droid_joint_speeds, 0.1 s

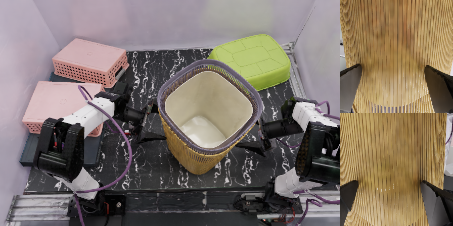R joints -15 86 48 -73 -59 64, 204 -190 163, 3 87 -48, -100 1 -4, 92. L joints -18 91 57 -43 62 -100, 230 57 175, -17 -87 -47, 97 -23 6, 92. Camera -193 23 952, 52 2 -85, -1 -100 -3

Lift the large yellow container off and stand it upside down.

[0.08, -0.05, 0.30, 0.14, -0.11, 0.03, 0.00, 0.08, 0.02, 0.35, -0.05, -0.12, 0.22, 0.00]
